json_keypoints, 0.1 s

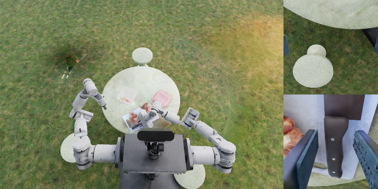R 321 94 29, 3 35 -94, -85 -48 -21, 36. L 415 417 231, -5 -4 -100, -65 -76 6, 94. Camera -121 42 1355, 50 3 -87, 2 -100 -2
{"right": {"points": [316.9, 52.6, 141.4, 344.4, 107.6, 34.6, 296.7, 80.6, 23.2]}, "left": {"points": [421.3, 421.8, 350.5, 378.4, 373.4, 234.5, 452.1, 460.1, 227.1]}}

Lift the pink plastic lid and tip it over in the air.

{"right": {"points": [317.3, 52.3, 154.6, 343.6, 106.6, 47.4, 297.8, 80.8, 36.5]}}
